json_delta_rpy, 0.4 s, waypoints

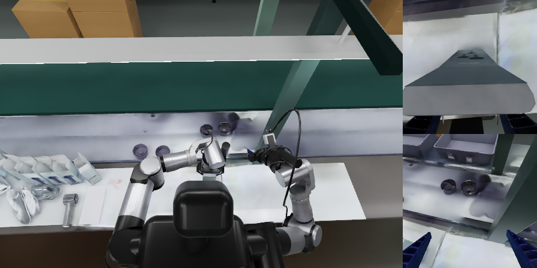R 439 -313 345, 78 23 -59, 26 -96 -2, 103. L 380 -85 180, 12 0 -99, -9 -100 -1, 69. Camera -100 -6 1321, 54 -3 -84, -4 -100 2

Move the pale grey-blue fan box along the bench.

{"left": {"position": {"x": 0.3, "y": 0.5, "z": -5.7}, "rotation": {"roll": 0.0, "pitch": 0.4, "yaw": 0.1}, "grip": 1.00}}
